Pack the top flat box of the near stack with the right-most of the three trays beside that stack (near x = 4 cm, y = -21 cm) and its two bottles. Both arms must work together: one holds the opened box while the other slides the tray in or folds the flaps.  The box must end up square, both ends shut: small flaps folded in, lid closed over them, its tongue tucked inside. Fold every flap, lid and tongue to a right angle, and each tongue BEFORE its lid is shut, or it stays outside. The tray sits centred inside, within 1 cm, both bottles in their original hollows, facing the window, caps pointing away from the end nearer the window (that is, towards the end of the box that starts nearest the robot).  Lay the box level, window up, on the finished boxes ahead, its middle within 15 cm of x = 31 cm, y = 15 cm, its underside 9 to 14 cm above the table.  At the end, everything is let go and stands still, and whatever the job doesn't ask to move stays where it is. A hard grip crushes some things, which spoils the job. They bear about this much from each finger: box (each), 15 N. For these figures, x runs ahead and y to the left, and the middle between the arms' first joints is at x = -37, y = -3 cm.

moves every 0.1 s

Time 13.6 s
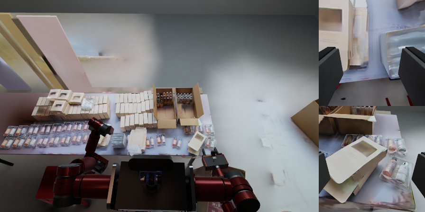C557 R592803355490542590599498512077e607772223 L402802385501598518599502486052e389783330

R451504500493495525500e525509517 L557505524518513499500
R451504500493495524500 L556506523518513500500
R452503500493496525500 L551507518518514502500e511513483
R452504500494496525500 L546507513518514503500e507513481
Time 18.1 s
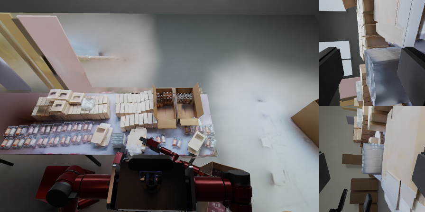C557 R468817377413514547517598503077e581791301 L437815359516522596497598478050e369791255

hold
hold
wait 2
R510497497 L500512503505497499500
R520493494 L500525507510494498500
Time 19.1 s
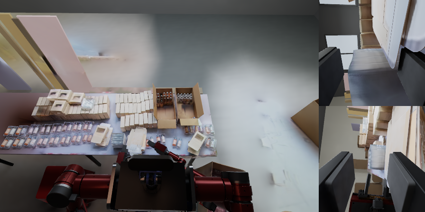C557 R484812369416509553512599502028e591796285 L437825367509510599500600490050e375796265

R537498480498507505491 L502501526
R537498479499507505500 L502500526
R537498479499507504500 L501499516500499500460
R537498479499507504500 L500499506500499500460
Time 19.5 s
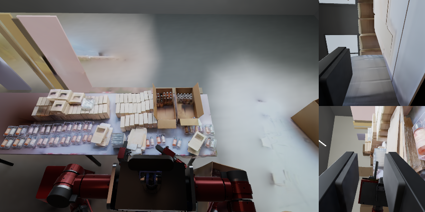C557 R499810361421503562505600501022e599795267 L437825375509510599500600490025e378797270

R537498479499507504500 L501500501500500500471
R536498479499506504500 L500500501500500500490
R521500488499503502500
R506502496
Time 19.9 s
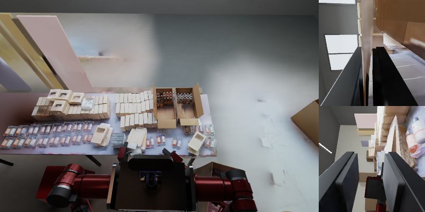C557 R510809355426500567501600500022e605792256 L437825375509510599500599490003e378797270

hold
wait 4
L498500487
L495501475
L494504470500501500500
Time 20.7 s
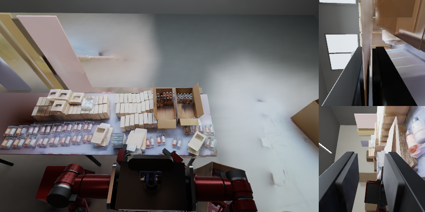C557 R510809355426501567501600500022e605792256 L436825369509509599500600491002e376796266

L494505470
L494508473503500501500
L494510476505500501500
L495512477506501501500
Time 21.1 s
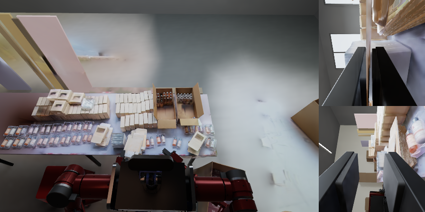C557 R510809355426501567501600500022e605792256 L433828358509504600500600496002e373795263

L496512477506501501500
L498508486503500501520
L500503495500500500520
L511500496500503500506
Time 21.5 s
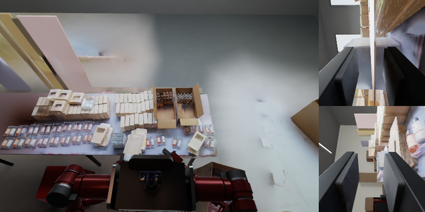C557 R510809355426501567501600500022e605792256 L432831353509500600499600500022e373795263

L521500495500505500500
L524500495500506500500
L524500494500506500500
L524500494500506500500
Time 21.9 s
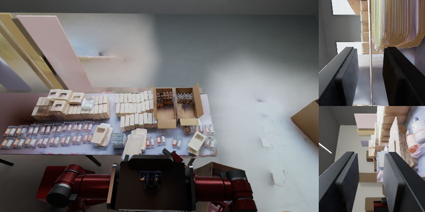C557 R510809355426501567501600500022e605792256 L443831350519500598499600500022e376796264

L525500494500506500500
L515500497500504500483
L504500501500501500483
Le504499493
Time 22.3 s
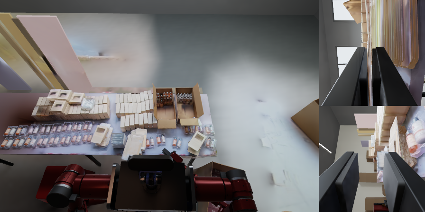C557 R510809355426501567501600500022e605792256 L448831349523500597499600500002e377796265

Le504499493
hold
hold
hold
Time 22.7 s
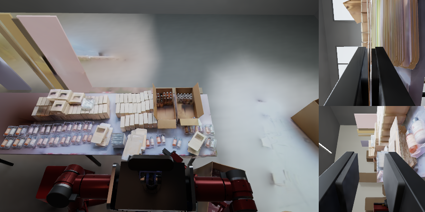C557 R510809355426501567501600500022e605792256 L448831350523500597499600500001e378796263

hold
hold
L504487501500503500500
L508474502500506500500
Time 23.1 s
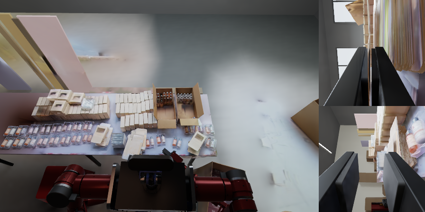C557 R510809355426501567501600500022e605792256 L450827350526500597499600500001e376796263

L515472504500508500500
L522475507500510500500
L531477512500512499500
L538479516500514499500e503504514
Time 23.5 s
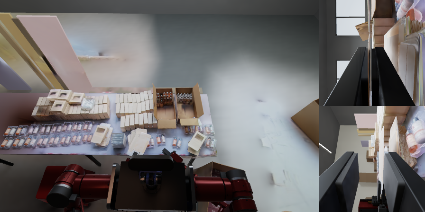C557 R510809355426501567501600500022e605792256 L461817353542501591499600500001e372795267

L542480518501514499500e508505517
L541480518501513499500
L542479518500514500500
L542479518500514500500
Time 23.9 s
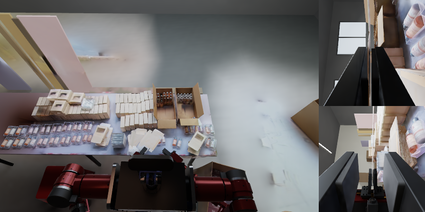C557 R510809355426501567501600500022e605792256 L480810360560501580499600499001e376798276

L534484515501512499500
L526490512501509499500
L514495507501505500500e507501510
L504497503e504501499
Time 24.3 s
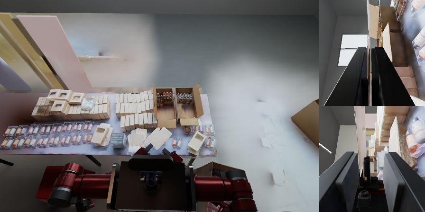C557 R510809355426501567501600500022e605792256 L489806363569500572500600500001e379799284

hold
hold
hold
hold
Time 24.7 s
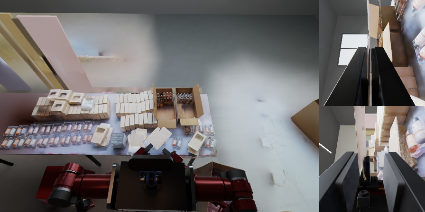C557 R510809355426501567501600500022e604792257 L489806364569500572500600500001e379799284

hold
R494493507
R487485515501499500500
R484486515
R484493512
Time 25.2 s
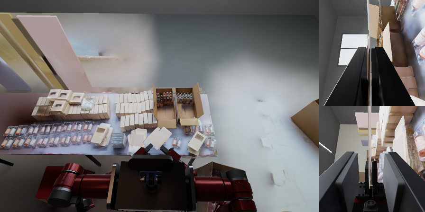C557 R505806359425500566501600500022e601794260 L489806364569500572500600500001e379799284

R489494507
R495492503
R498489501
R499487500
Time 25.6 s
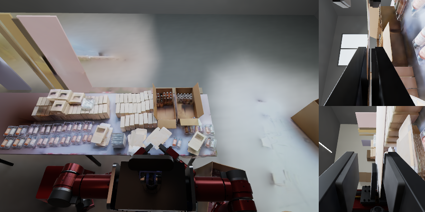C557 R503802361425500566501600500022e597794260 L489806364569500572500600500001e379799284

R497487501
R496488502
R494489502
R493491503
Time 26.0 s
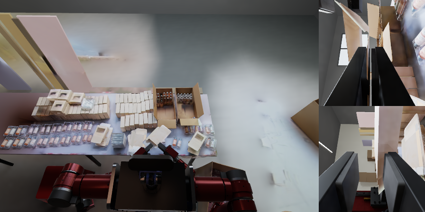C557 R502798361425500566501600501022e595794260 L489806364569500572500600500001e379799284

R493492503
R493493503
R493494503
R493495503
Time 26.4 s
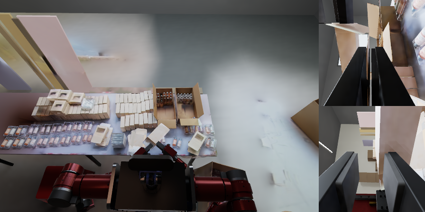C557 R499795363425500566501600500022e591794260 L489806364569500572500600500001e379799284

R494497503
R495498503
R498499501
R499499500
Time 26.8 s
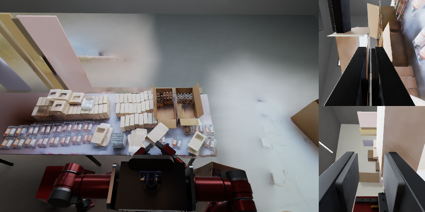C557 R497795363425500566501600501022e590794261 L489806364569500572500600500001e379799284

hold
hold
R505500499
R509501498
R512505503500496500531
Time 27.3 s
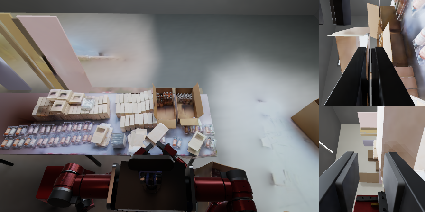C557 R499795363424500565500600500030e593794262 L489806364569500572500600500001e379799284

R512508509500493499531
R513510513501492498515
R513510514501491499500
R513510515501491499500
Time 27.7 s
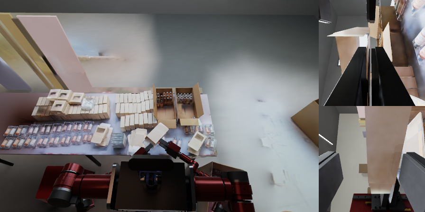C557 R504798368417500556499600500053e609795279 L489806364569500572500600500001e379799284

R511510516501492498500
R501507515501495498500
R493504514501497499500
R485501512
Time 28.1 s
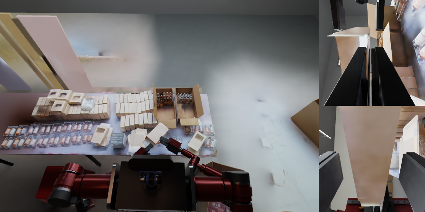C557 R504801374413501550501600500053e616792293 L489806364569500572500600500001e379799284

R481500511
R486498506500500500481
R494498502500500500481
R499499501500500500493
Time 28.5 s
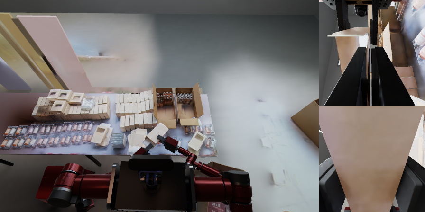C557 R499801376413501550501600500036e612792296 L489806364569500572500600500001e379799284

hold
hold
hold
L500500500500500500524
L500500500500500500524
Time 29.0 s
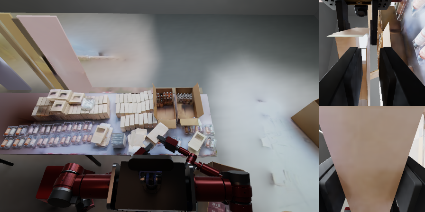C557 R499801376413501550501600500036e612792296 L489806364569500572500600500020e379799284

L500500500500500500510
hold
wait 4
L490500490
L480500479
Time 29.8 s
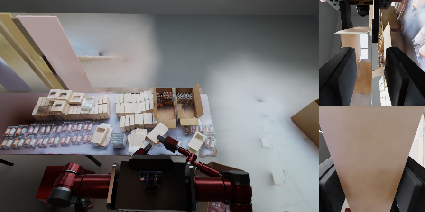C557 R499801376413501550501600500036e612792296 L486806361569500573500600501025e377798282

L479502477497500498525
L481502479495499496524
R499502501500501500500 L486501488487498491510e493496477
R499504502500502500500 L492501495479498485500e501498476
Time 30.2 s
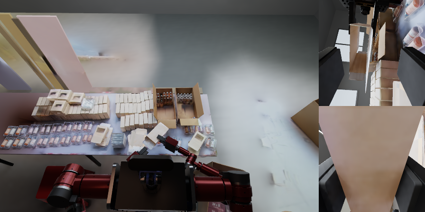C557 R499802376414501550501600500036e611793296 L479806354568503574511598486050e371796274

R499505501500502501500 L495499501475497481500
R499505501500503501500 L496499504474496479500
R499505502 L497497505473496479500
R498505502500502501500 L498498504473496479500
